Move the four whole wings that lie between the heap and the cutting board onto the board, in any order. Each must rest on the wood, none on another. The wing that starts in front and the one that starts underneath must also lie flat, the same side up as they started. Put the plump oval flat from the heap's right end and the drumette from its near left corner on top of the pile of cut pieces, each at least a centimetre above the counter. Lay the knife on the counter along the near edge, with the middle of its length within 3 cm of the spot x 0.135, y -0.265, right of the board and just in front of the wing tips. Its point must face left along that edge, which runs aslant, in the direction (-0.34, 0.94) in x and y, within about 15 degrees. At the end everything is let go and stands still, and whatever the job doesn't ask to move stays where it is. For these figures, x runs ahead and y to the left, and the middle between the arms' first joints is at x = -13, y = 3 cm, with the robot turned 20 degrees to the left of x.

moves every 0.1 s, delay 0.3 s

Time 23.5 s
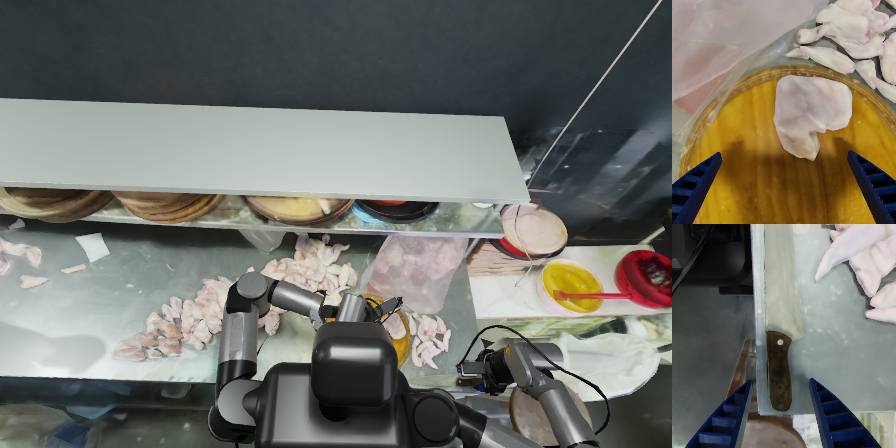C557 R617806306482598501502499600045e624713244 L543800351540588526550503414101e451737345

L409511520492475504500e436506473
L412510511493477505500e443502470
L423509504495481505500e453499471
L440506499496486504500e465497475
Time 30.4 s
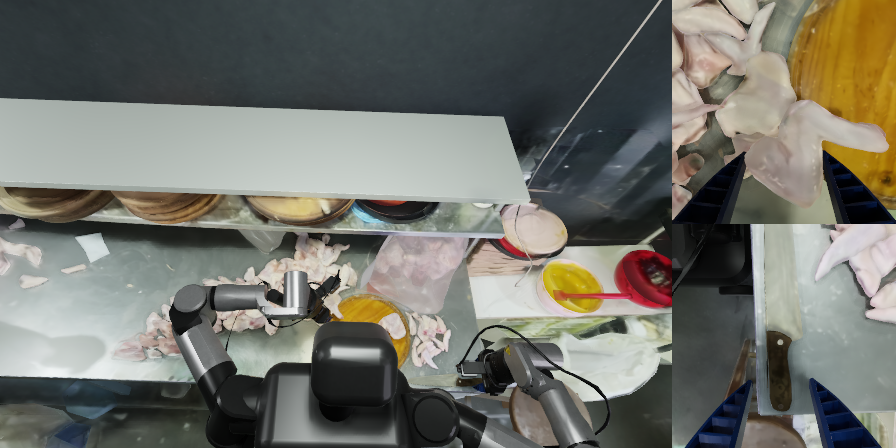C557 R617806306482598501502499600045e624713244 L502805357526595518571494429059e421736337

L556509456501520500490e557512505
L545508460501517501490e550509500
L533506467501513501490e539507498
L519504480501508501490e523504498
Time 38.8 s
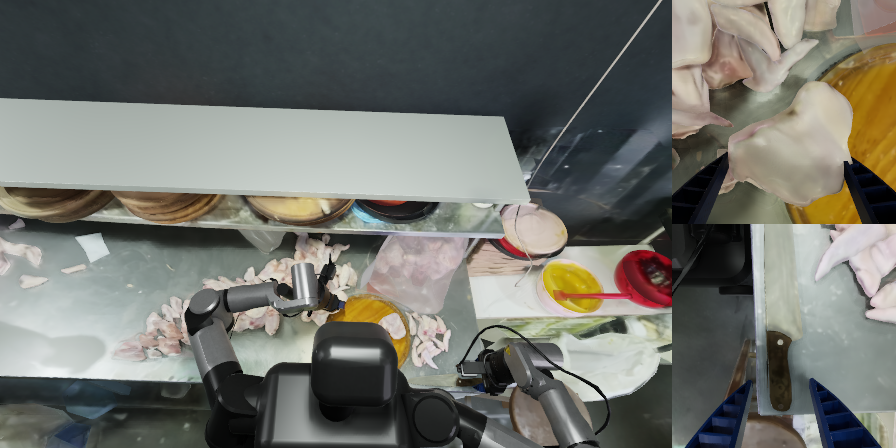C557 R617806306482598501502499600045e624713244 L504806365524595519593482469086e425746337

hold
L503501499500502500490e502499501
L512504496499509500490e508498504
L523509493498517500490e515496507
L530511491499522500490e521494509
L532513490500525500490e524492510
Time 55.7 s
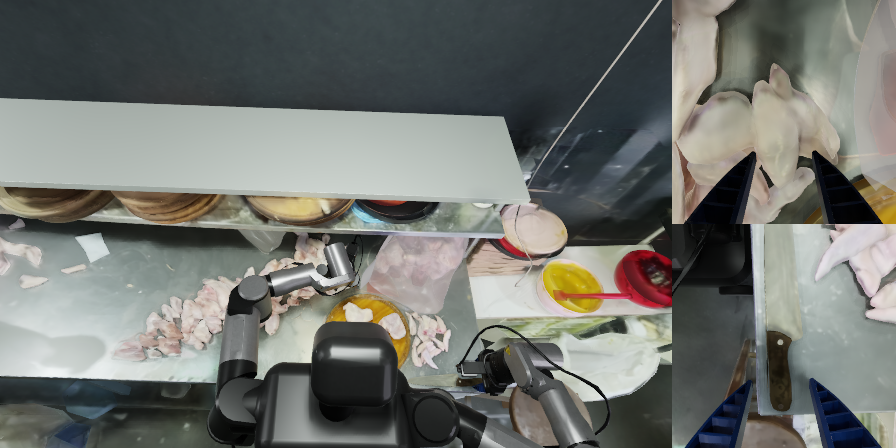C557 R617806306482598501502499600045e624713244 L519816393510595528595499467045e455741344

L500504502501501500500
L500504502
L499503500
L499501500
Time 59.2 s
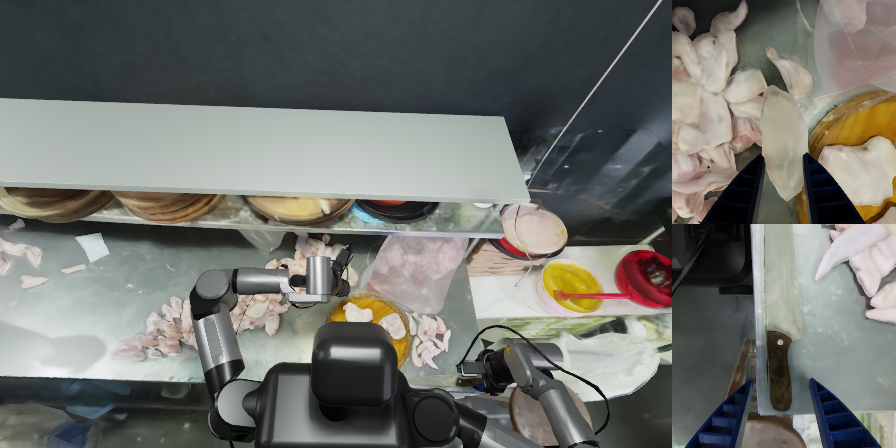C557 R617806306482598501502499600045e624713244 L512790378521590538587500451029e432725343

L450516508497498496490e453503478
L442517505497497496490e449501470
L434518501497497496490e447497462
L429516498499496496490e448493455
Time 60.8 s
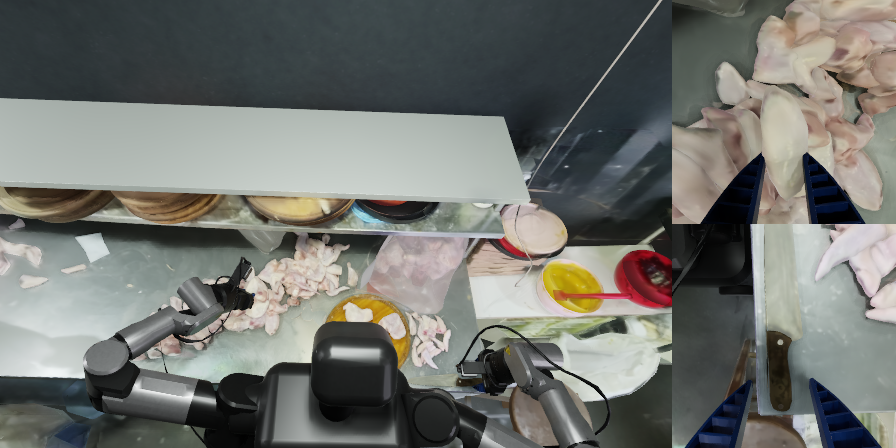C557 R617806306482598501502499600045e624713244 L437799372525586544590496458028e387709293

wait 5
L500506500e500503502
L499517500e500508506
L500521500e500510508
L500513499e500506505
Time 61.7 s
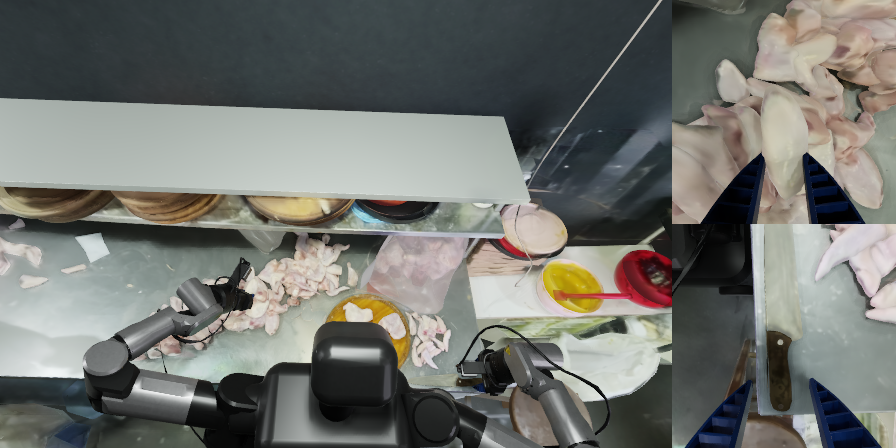C557 R617806306482598501502499600045e624713244 L436799372525586544591496458028e387709292

L500505499
L500502499
L500502499
L500502499
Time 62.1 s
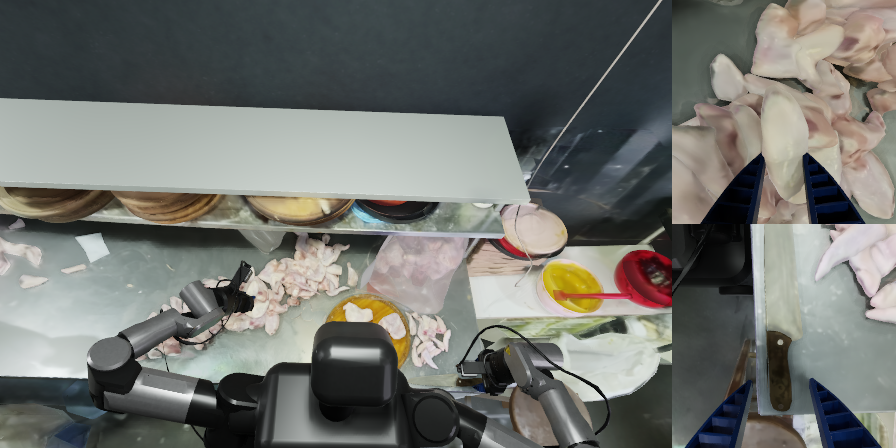C557 R617806306482598501502499600045e624713244 L436804372525586544591496458028e387712294

L500502499
L500502499
L500502499
L500502499
L499502499499499500525
L499502499499499500525
L499500498500500500520
L499497499
L498493497
L497490496
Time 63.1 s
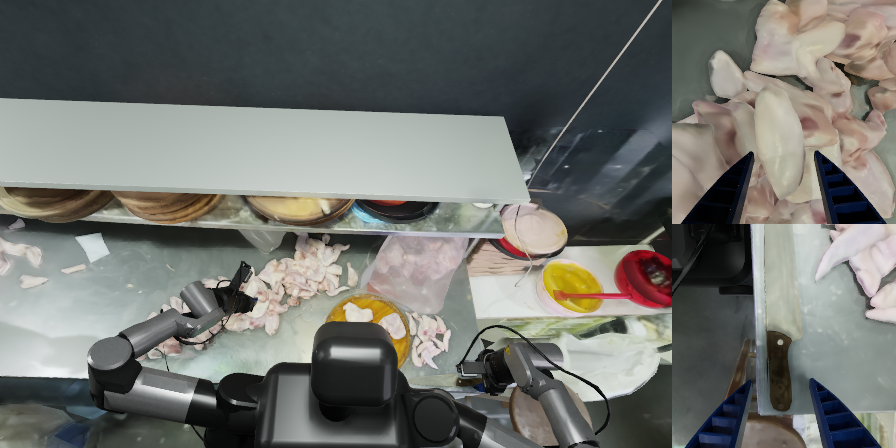C557 R617806306482598501502499600045e624713244 L436805372525587544591495458050e387712294

L497477492
L498467488500500501500
L512466493498500506500
L526470498496501510500
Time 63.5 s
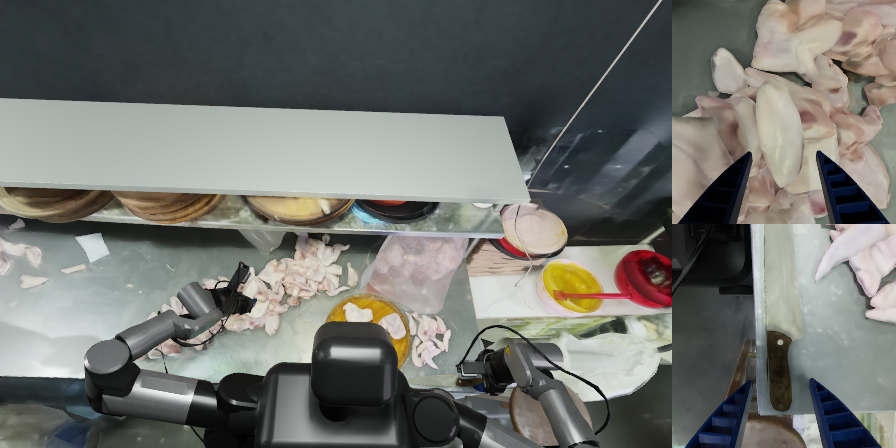C557 R617806306482598501502499600045e624713244 L435802370525587543591495458051e387710292

L537471503496504510500
L537472504496503510500
L524482504498502505500
L511491504
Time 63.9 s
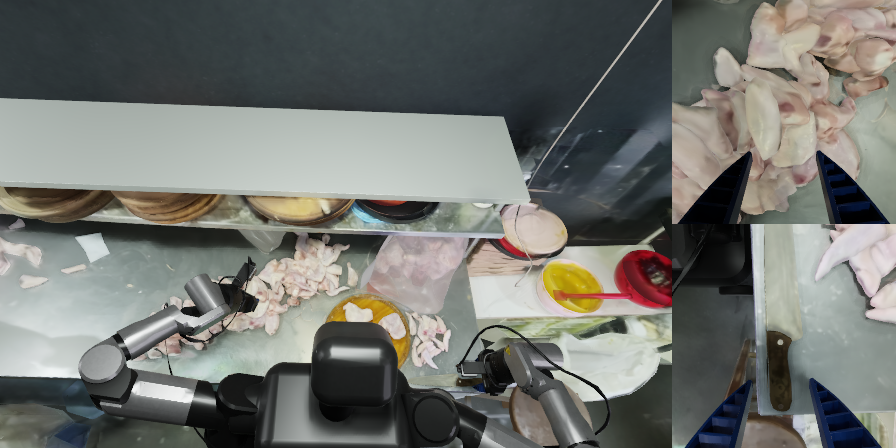C557 R617806306482598501502499600045e624713244 L441791366515591538591501459051e388708293

L499498502
hold
hold
hold
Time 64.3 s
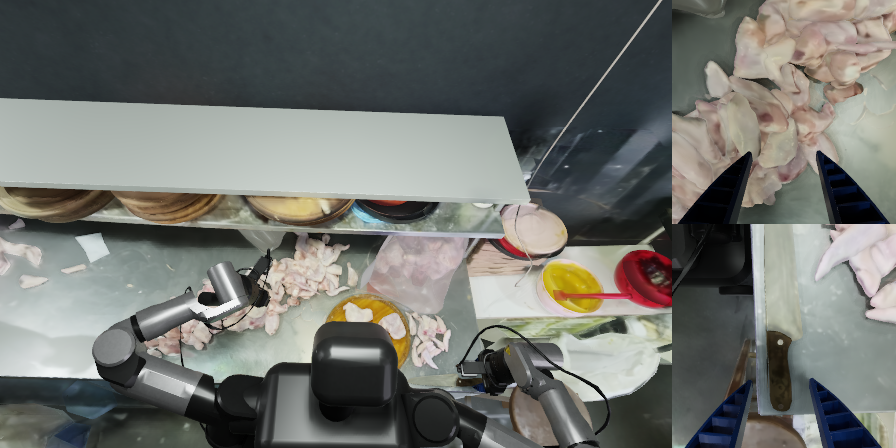C557 R617806306482598501502499600045e624713244 L448785367510593534590506457051e391712304

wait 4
L502503501500500501500e502502505
L507514503498500503500e507508517
L514527505496501505500e515515533
L519537507495502509500e525518545
L521540509496504513500e536517551
L521538510499506517500e545514551
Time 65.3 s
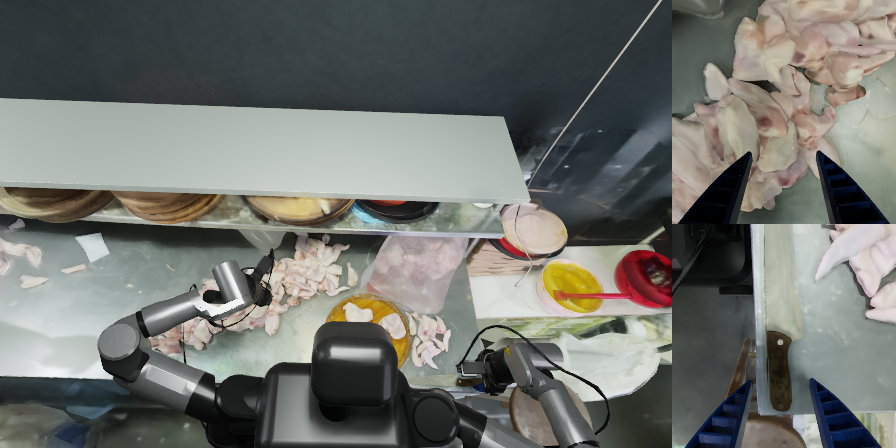C557 R617806306482598501502499600045e624713244 L450789368508594533590508457051e393714309

L517532512503506519500e550510546
L514523514505506519500e549505537
L509514514506506516500e542502527
L505507510505504510500e527500515
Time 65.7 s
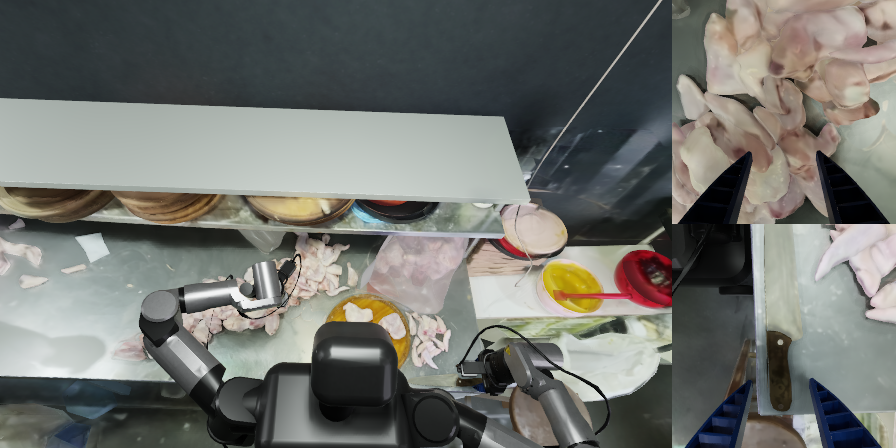C557 R617806306482598501502499600045e624713244 L458803373490595531584524452051e407720328

L501503503502502505500e511500506
hold
hold
hold
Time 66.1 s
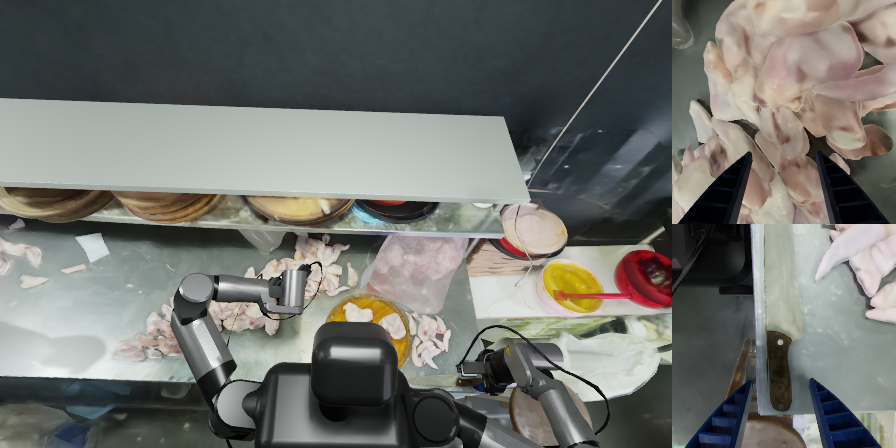C557 R617806306482598501502499600045e624713244 L461808377475589538575542449051e421721338

hold
L498505502501499501500
L498509504
L498511502
L498511502500499501500e508495503
L498510502e510494504
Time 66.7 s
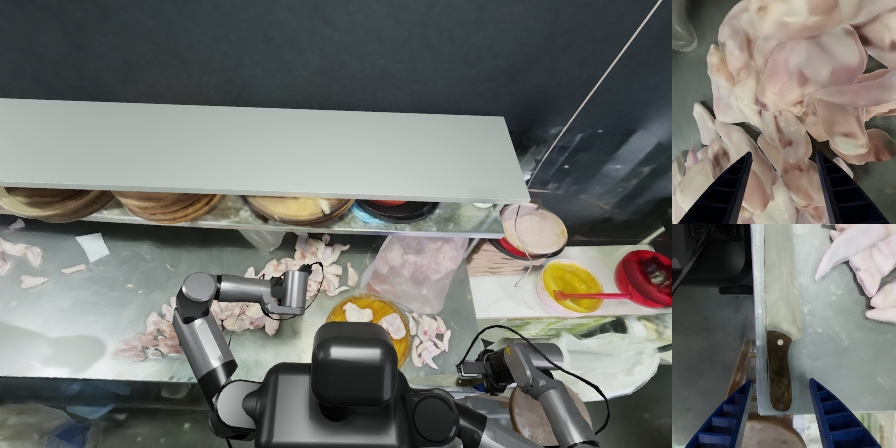C557 R617806306482598501502499600045e624713244 L461809379474588539574544450051e422721339

L498506503501499501500
L499506502
L499507502
L499507501500499501500
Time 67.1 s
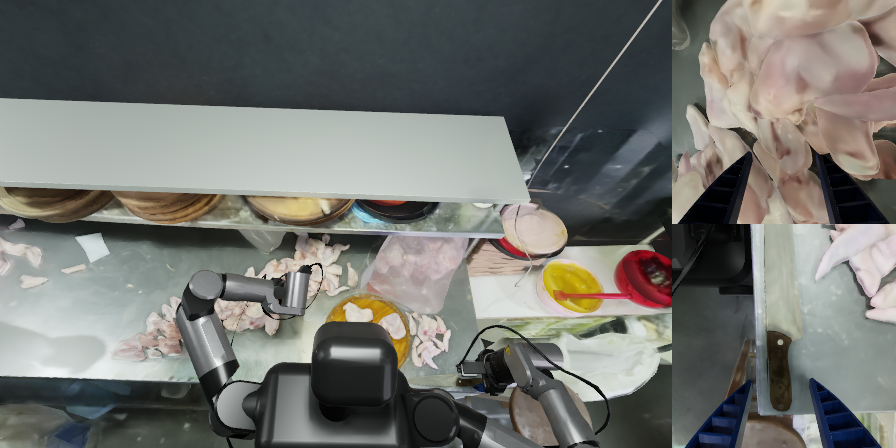C557 R617806306482598501502499600045e624713244 L460813380472588539574545451051e424721340

L499507500
L499507500
L498507500
L499506500500499500500
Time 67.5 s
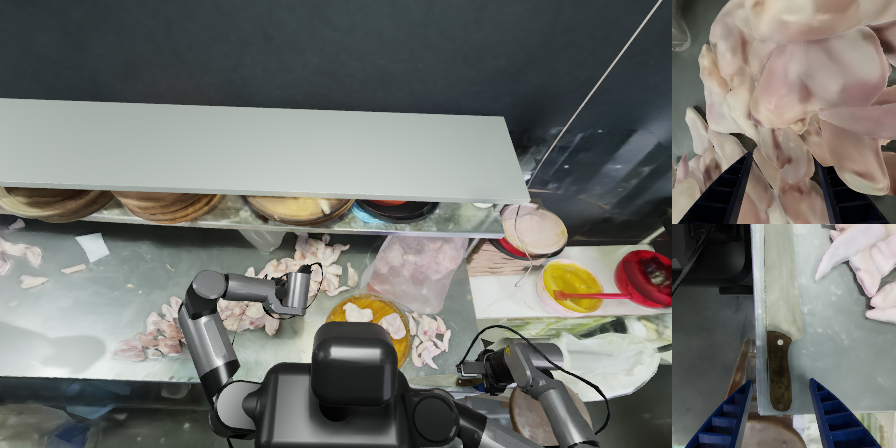C557 R617806306482598501502499600045e624713244 L460815381471587540574547452051e426722340

L499506500
L499507500500499501500
L499507500
L498506500
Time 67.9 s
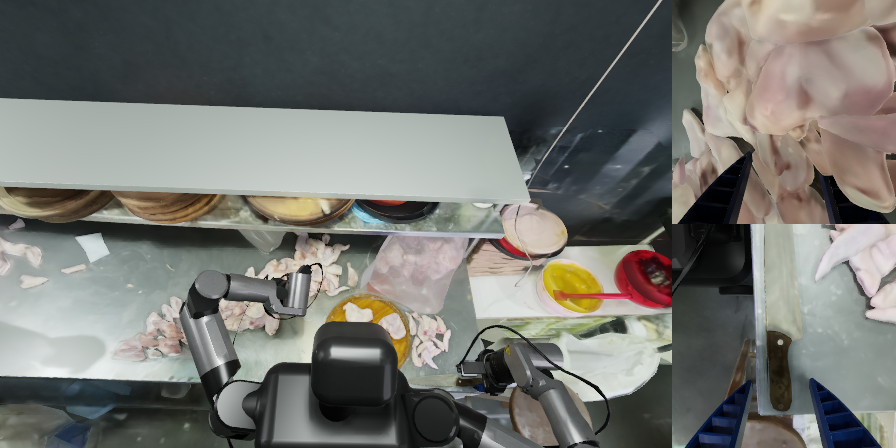C557 R617806306482598501502499600045e624713244 L460817382471587540574547452051e426723341

L498507500
L499507500500499500500
L500505499
L500504498
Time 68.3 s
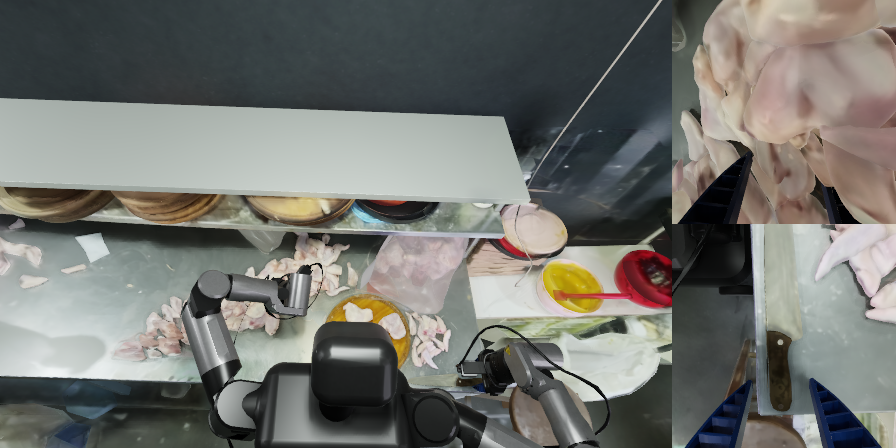C557 R617806306482598501502499600045e624713244 L459818383469586541574548453051e427724341

L501503498
L501503498
L501503498
L500503498
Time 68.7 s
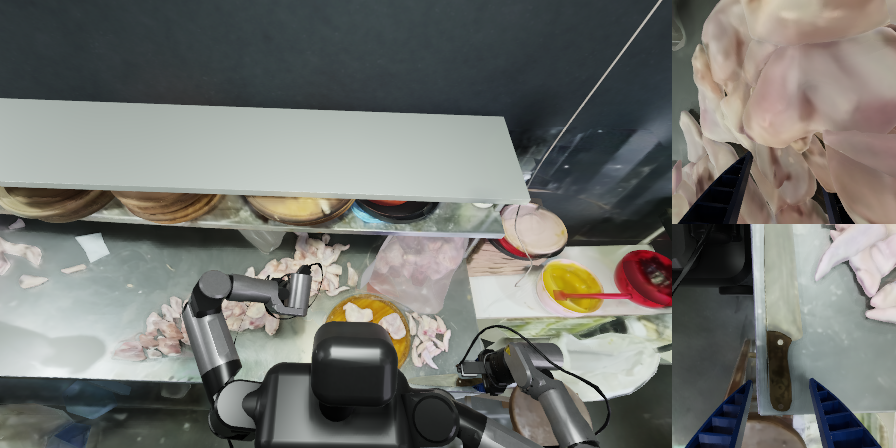C557 R617806306482598501502499600045e624713244 L459819383469586541574549454051e428725341

L501503498
L501503498
L500503498500500500460
L501503498500500500460
L502503497499501499460
L502503497499501499460
L502504497499500499460
L502504497
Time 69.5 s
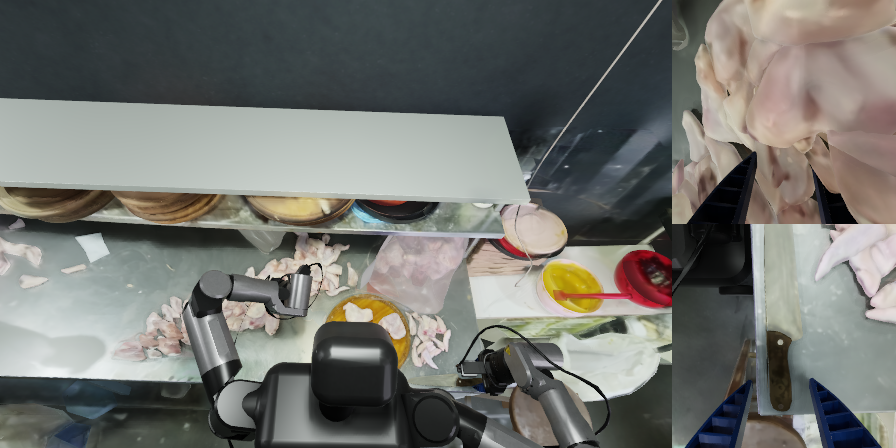C557 R617806306482598501502499600045e624713244 L458819383468585541574550455042e428725341

L503500493
L504496490498501498490
L504492488497501497490
L503489492498500497461
L503488493498501497462
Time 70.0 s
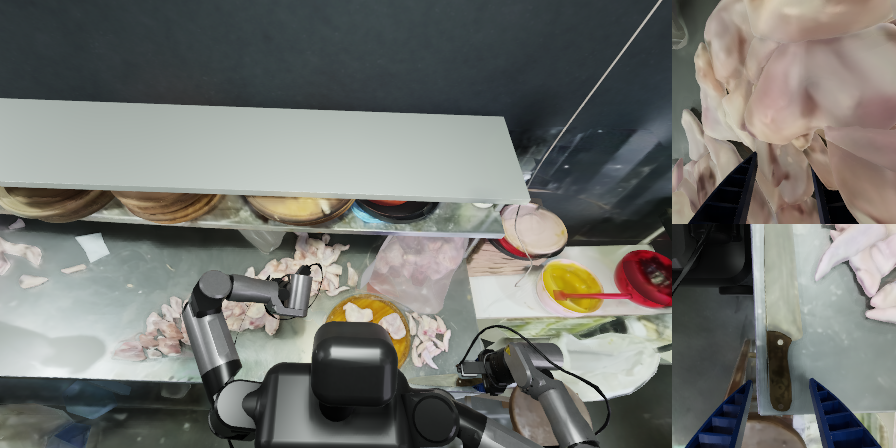C557 R617806306482598501502499600045e624713244 L459819382469586541574549454040e427725341

L502487494499501498462
L501480496498501497490
L501473497497502496490
L492460500499503495490
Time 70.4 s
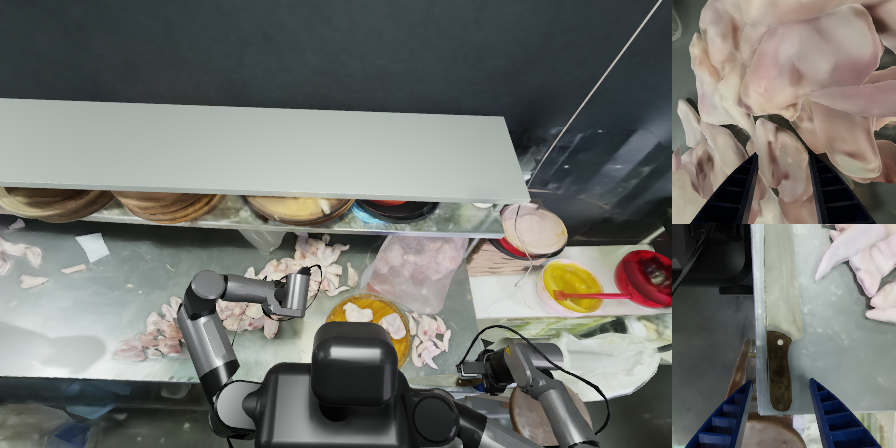C557 R617806306482598501502499600045e624713244 L460815378472588538575545452039e424721339

L483453499499503495490e471461474
L477449500500502496490e470460468
L477449500500503496490
L487470500500501497490
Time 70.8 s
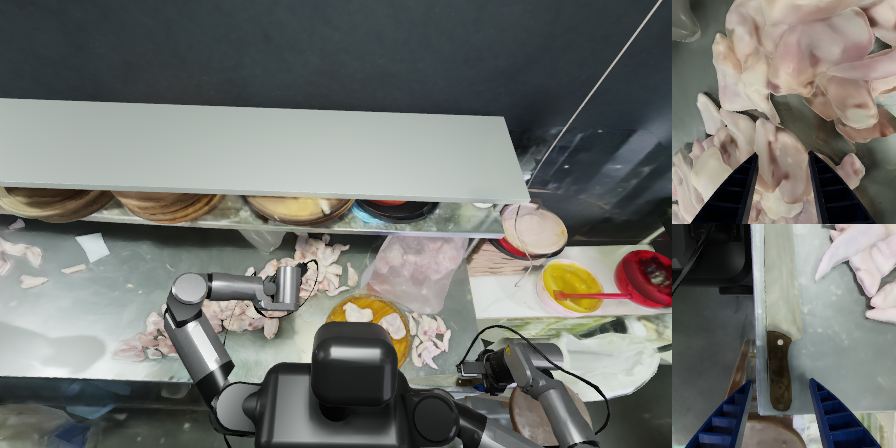C557 R617806306482598501502499600045e624713244 L457802376478591535575539447039e417713334

L498489502
hold
hold
hold
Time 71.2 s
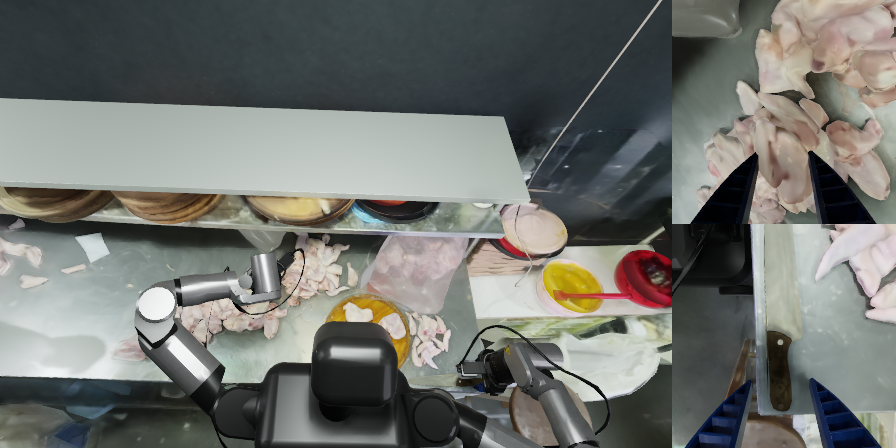C557 R617806306482598501502499600045e624713244 L450787376483592535575536445039e408703324

L495501500e495503497
L481506500501496499490e485510491
L460511499503491500490e474518482
L444513496504489502490e469520474
L437512492504488504490e470517469
L442508490503489505490e477512472
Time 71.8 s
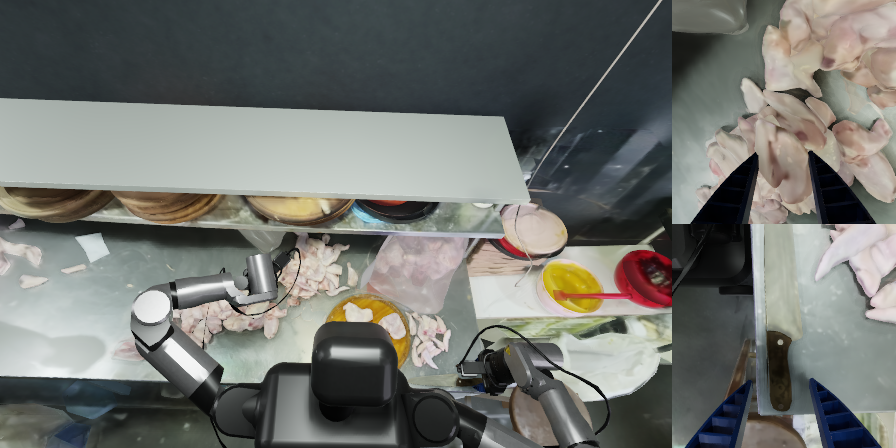C557 R617806306482598501502499600045e624713244 L445788377482591537578536448039e404705321

L461504491502493504490e486506480
L483502495501497502490e494502491
L496502498
hold
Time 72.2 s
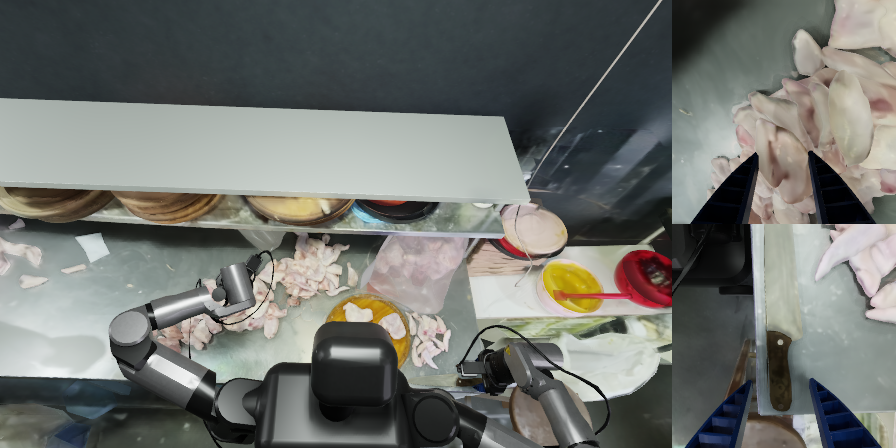C557 R617806306482598501502499600045e624713244 L423791375471588539582543463038e394711311

hold
hold
L499509500e500503502
L499524500e501510506
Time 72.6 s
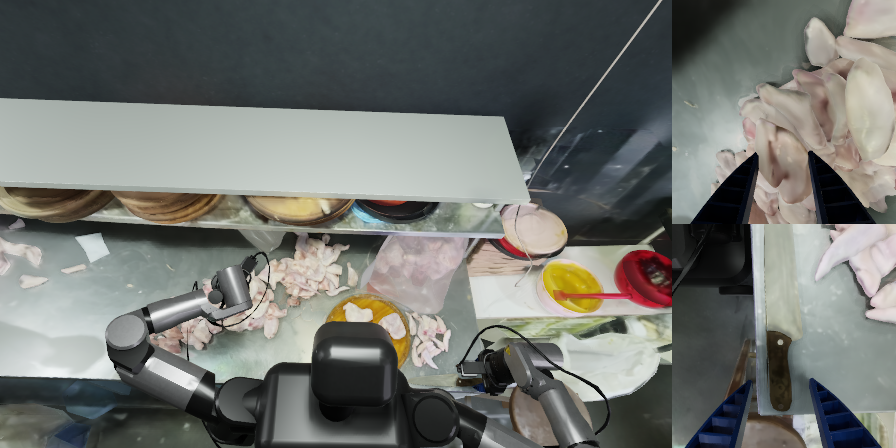C557 R617806306482598501502499600045e624713244 L420792374470587539582545464038e393712309

L500530497e502512508
L500519496e501507505
L500506498
hold
hold
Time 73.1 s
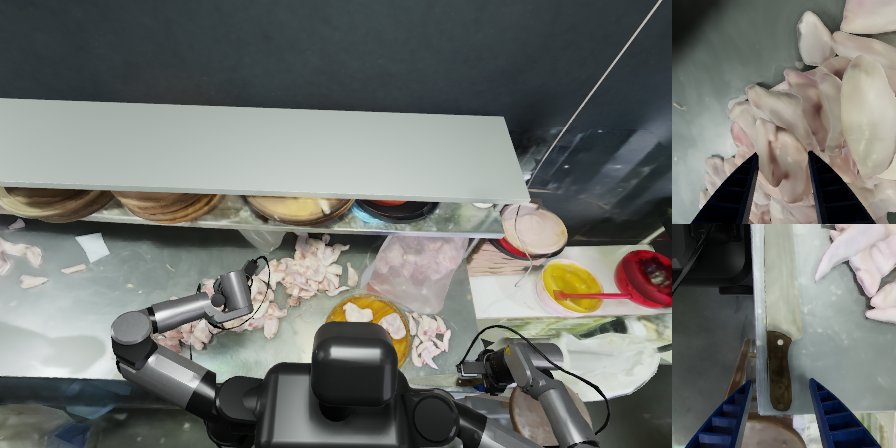C557 R617806306482598501502499600045e624713244 L420799374470587539582545464038e393714311

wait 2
L500501500499500500514
L500501500499500500514
L500499499500500500512
L500497499
L501493497
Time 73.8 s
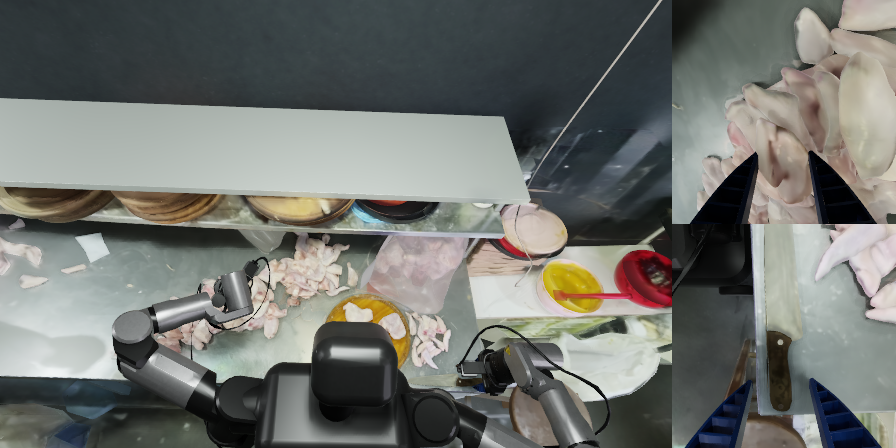C557 R617806306482598501502499600045e624713244 L420800374470587539582544464044e394715311

L503490496
L510471490
L515454483e502476491
L512466492e502481494
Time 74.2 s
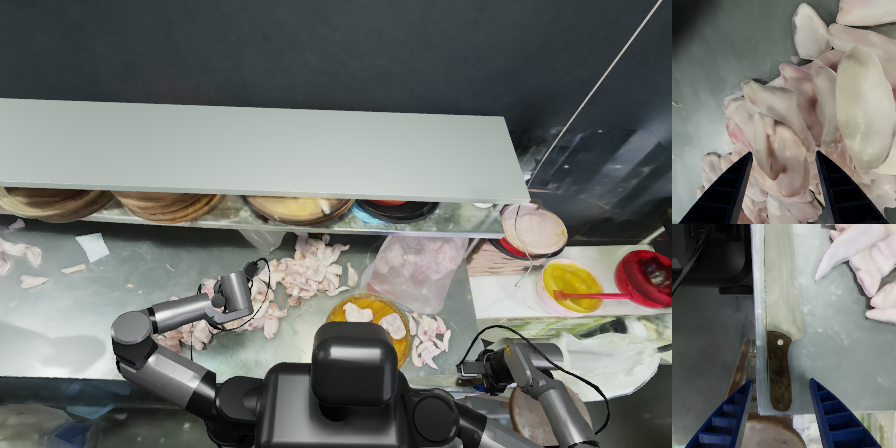C557 R617806306482598501502499600045e624713244 L421799372470587538582544464051e393714311

L504487500
hold
hold
hold
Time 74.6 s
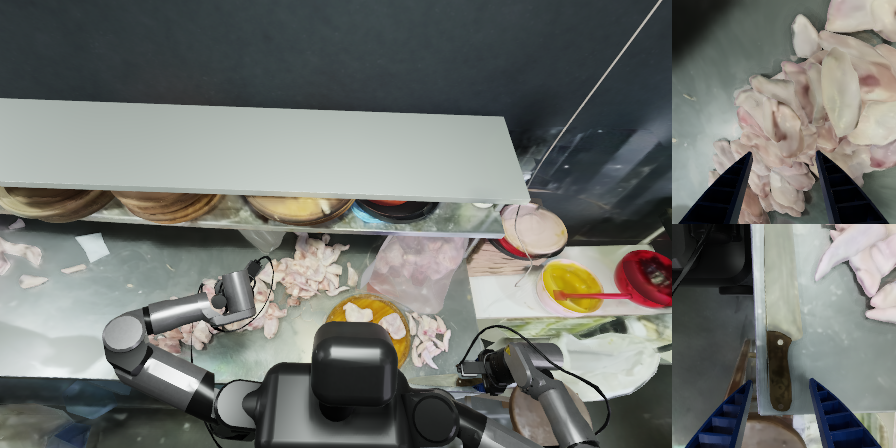C557 R617806306482598501502499600045e624713244 L425787368470587539582544464051e394708308

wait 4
R501500506500502500461
R502501512500504501461
R502501516501504502475
R502501515501504502495
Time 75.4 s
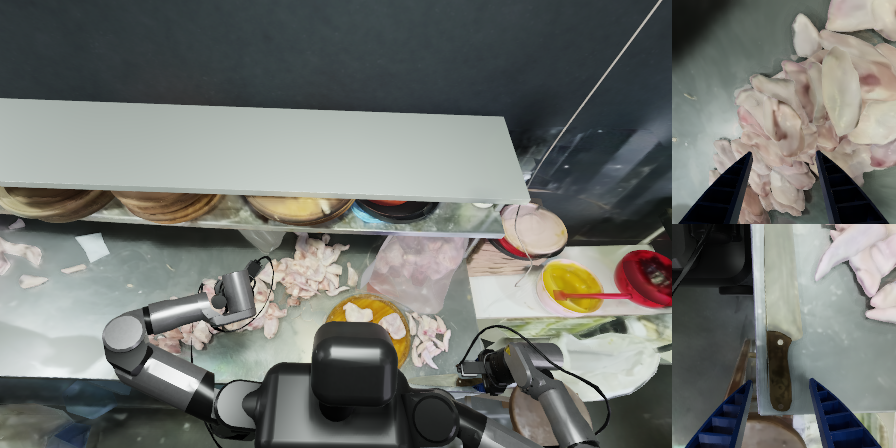C557 R617806307482598501502499600038e624713245 L425787368470587539582544464051e394708308

R502501515501505501500
R503501515500505501500
R502501515500504502500e504494516
R502501512501503501500
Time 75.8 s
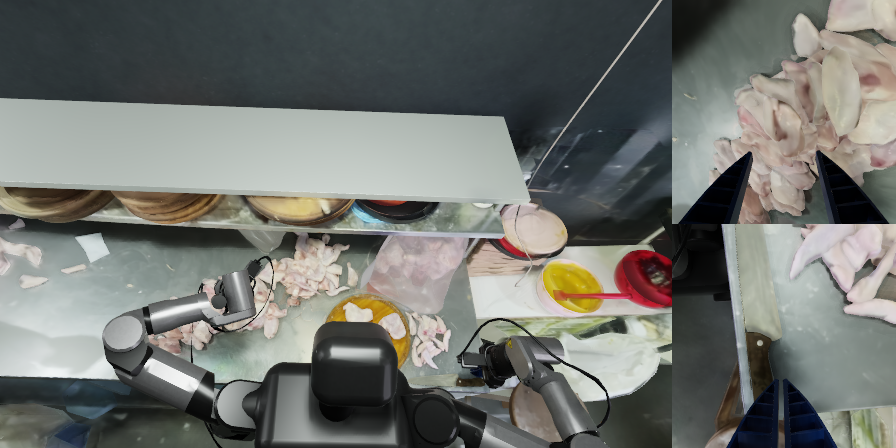C557 R618807312480598503509498600003e626713249 L425787368470587539582544464051e394708308

R503502510500504501500
R503502512500505502500
R503501515500504502500
R502501515501504501500
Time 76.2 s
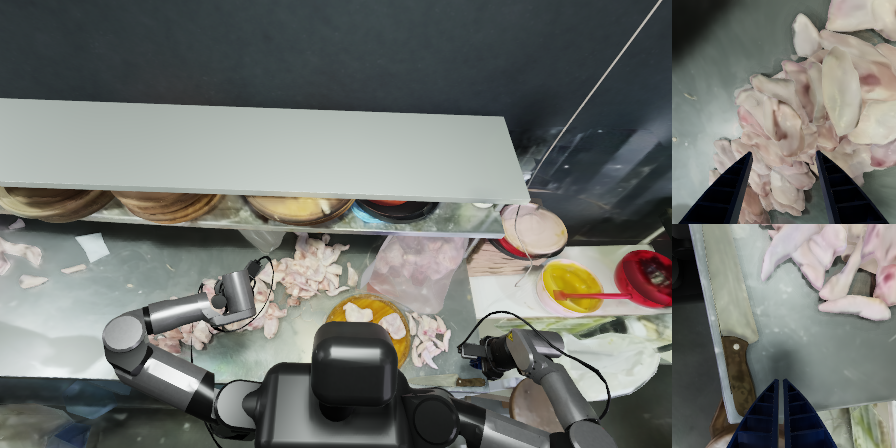C557 R618807318478597505515498599003e628711254 L425787368470587539582544464051e394708308

R502501516501505501500
R502501515500505502500
R503501515500504501500
R503501511501503501500
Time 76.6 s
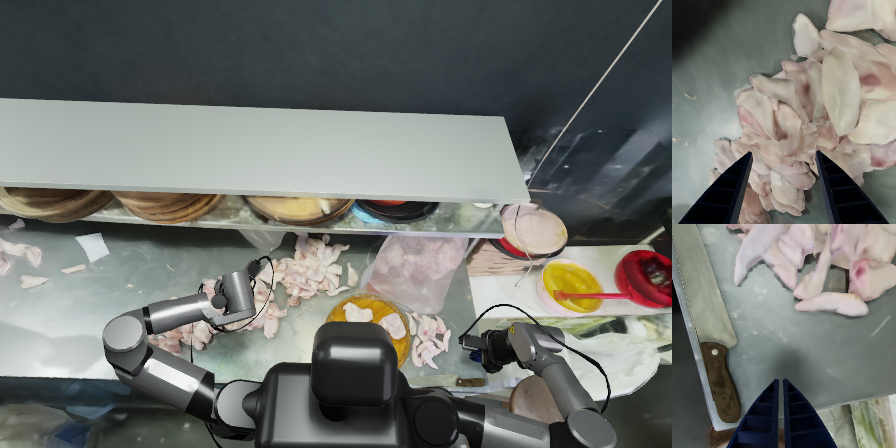C557 R619807323476597507521498598003e629710259 L425787368470587539582544464051e394708308

R502501511501503501500
R502501513500505501500
R502501516500505501500
R503501515501504502500
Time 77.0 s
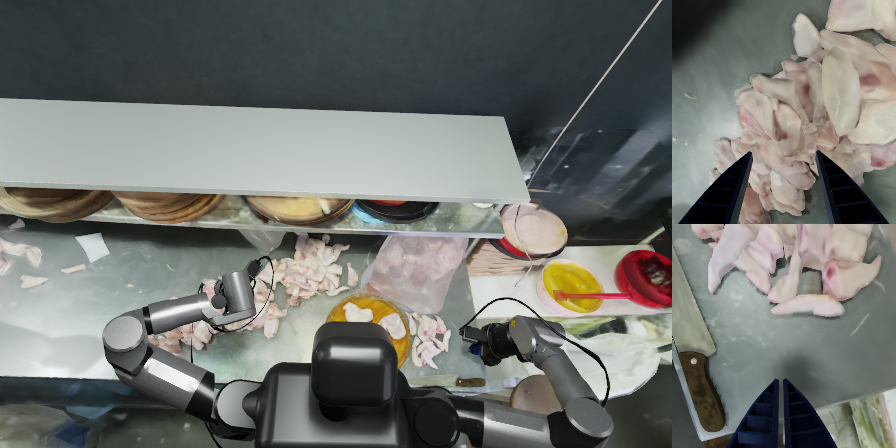C557 R620808328475596509526498596003e629710263 L425787368470587539582544464051e394708308

R503501515501504502500
R504501515500505501500
R503501515500505501500
R503501510500503501500
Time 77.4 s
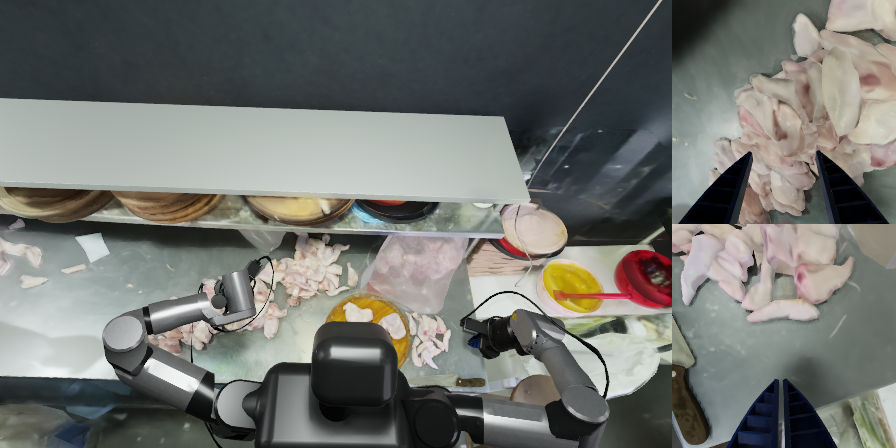C557 R620808334473595512534498594003e629708269 L425787368470587539582544464051e394708308

R503501510500503501500
R503501513501504501500
R503501515501505501500
R503502515500505501500
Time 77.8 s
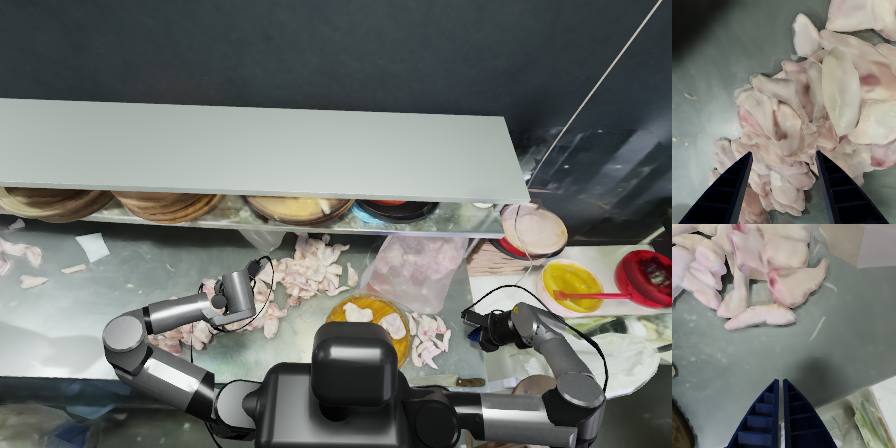C557 R621808339472595514539499592003e629707274 L425787368470587539582544464051e394708308

R504502515500504501500
R504502513500504501500
R505503512500505501500
R503502509500504500500
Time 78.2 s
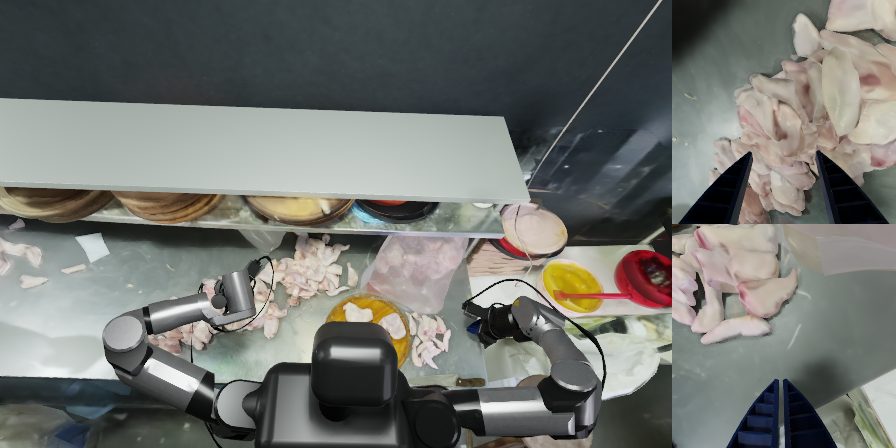C557 R622808346470594517545498589003e628705280 L425787368470587539582544464051e394708308

R504502509500503500500
R503502512500504501500
R504503513500505501500
R504503513500505501500
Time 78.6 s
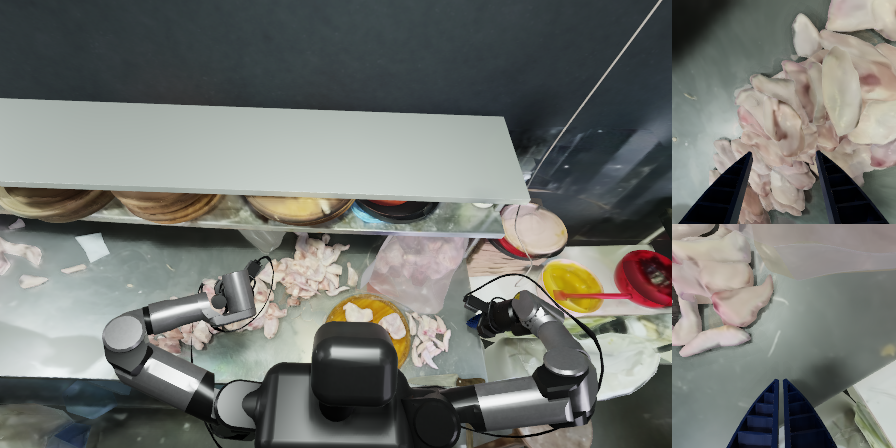C557 R623809351470593519551499586003e627704286 L425787368470587539582544464051e394708308

R504502513500505501500
R503501515500504501500
R503502515501504501500
R503502510500503501500
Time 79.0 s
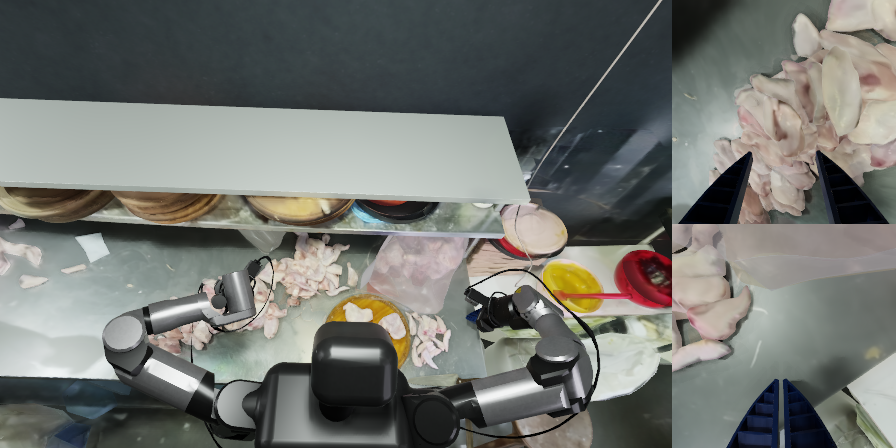C557 R624809356469592522557500582003e626703291 L425787368470587539582544464051e394708308

R503502510500503501500
R502501513500504501500
R502501514500505501500
R503501514501505502500
